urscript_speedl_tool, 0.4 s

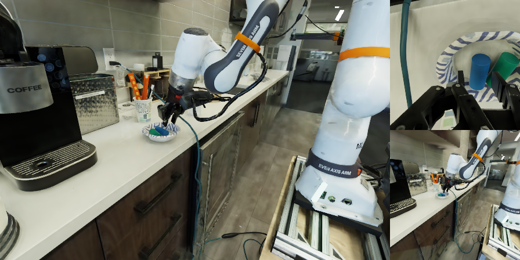R -88 281 697, -26 93 28, -68 3 -73, 40. Camera 351, 2 41 91, 100 -5 0

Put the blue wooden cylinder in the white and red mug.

speedl(in_tool([-0.001, 0.001, 0.000, -0.01, -0.01, 0.00]), a=5)
rq_move(140)
